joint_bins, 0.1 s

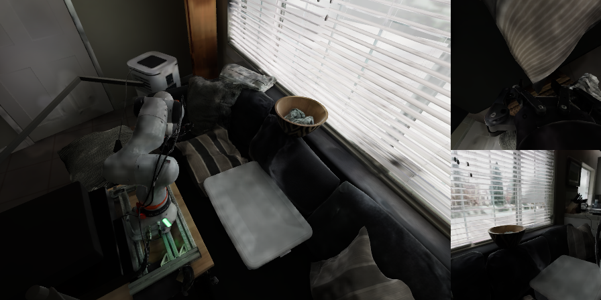R joints 60 73 10 -84 -9 159 -70, 204 622 100, -10 8 -99, -63 -77 0, 75. Camera 38 -546 1257, 33 60 -73, 88 -48 0

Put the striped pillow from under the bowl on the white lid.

129 128 127 129 128 128 128 206
